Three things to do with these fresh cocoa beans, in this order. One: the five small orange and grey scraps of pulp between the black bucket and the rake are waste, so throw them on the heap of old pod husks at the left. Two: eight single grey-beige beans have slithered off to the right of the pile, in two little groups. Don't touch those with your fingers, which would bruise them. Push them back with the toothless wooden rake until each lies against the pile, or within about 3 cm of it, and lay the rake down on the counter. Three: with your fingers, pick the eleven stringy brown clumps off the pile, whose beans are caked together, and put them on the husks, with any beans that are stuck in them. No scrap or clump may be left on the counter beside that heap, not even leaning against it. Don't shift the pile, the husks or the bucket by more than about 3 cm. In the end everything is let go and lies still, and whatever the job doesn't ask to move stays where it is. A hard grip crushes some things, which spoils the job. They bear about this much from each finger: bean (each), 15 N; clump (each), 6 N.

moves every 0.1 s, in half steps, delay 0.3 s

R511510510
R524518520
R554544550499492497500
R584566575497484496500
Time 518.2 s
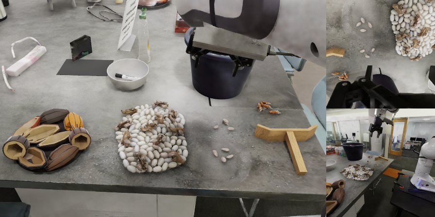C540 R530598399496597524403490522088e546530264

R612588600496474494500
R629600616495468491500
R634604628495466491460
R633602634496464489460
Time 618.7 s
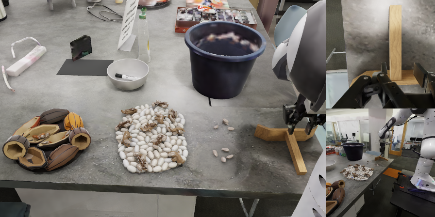C540 R604657408500600496400500501048e560536313

R506502538505494503500
R504504529
R503504517
R503502508
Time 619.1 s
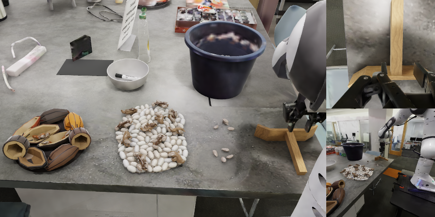C540 R604657411500600499400500499048e560537314

R500500500
R497498496
R498496495
R498496495
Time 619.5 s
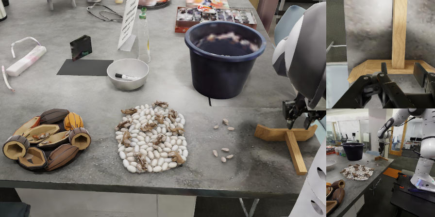C540 R605658414499600500400499498048e561538317

R498496495
R498496495
R495496496
R495496496
R496496494
R493510492
R488526488500502500500
R488548488
R489566490
R494568495
R500566500
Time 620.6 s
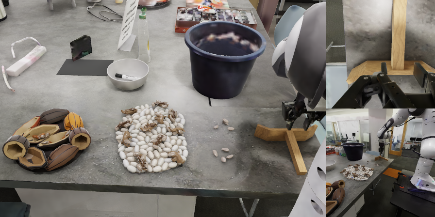C540 R604659413499600500400499498048e561538317

R503548504
R505532504
R504518506501502498480
R504512506501502498480
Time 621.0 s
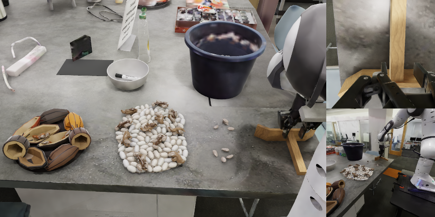C540 R603667412499600500400499498048e561539319

R502510505501502498482
R503510504498502499493
R501510503
R501510503
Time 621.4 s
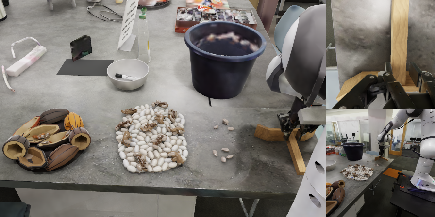C540 R603668412499600500400499499031e561540320

R503506504
R502502505
R502498505
R502498505
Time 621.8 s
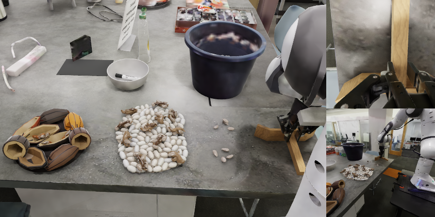C540 R603670412499600499400499499027e561541321

R501498503
R500498500500500500472
R500500500500498500472
R499500497500498500475
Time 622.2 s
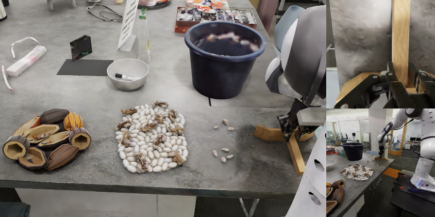C540 R603670412499600500400499499027e562541321

R499500497500498500477
R499500497500498500477
R499500497500498500477
hold
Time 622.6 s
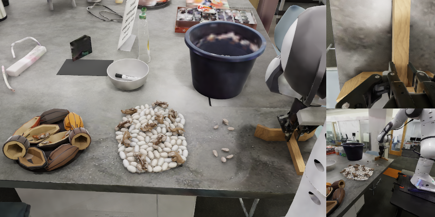C540 R603670413499600500400499499023e562541321

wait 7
R498490499
R498478499
R490470506500488500490
R482462514500474500490
R466462526500448500490
R454464536498426499490
R446470543498408499490
